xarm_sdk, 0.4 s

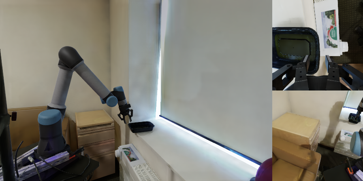R 487 -251 130, 19 -20 -96, -67 69 -27, 36. Camera -458 -813 531, 88 45 -13, 46 -89 1
arm.set_servo_cartesian([486.6, -251.5, 130.2, -164.1, -0.2, -135.8])
arm.set_gripper_position(360)

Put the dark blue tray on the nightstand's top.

arm.set_servo_cartesian([490.3, -254.4, 113.2, -164.0, -0.1, -135.8])
